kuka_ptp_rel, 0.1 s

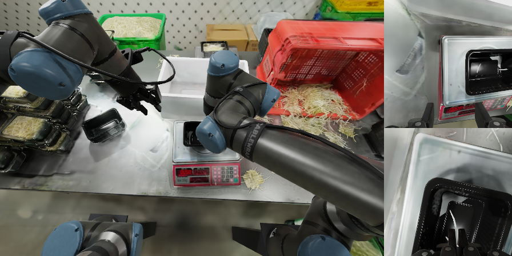R joints -40 -93 -106 -69 91 122, 421 -64 191, 0 -1 -100, -95 -31 0, 6. L joints -89 -76 -103 -91 73 -3, 395 151 327, 3 -30 -95, 6 -95 31, 50. Camera 78 -9 742, 52 4 -86, 5 -100 -2

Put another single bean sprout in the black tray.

R: PTP_REL {A1 0.35, A2 -0.65, A3 -1.19, A4 1.84, A5 -0.01, A6 0.35}
R: GRIP(6.4)
L: GRIP(49.8)
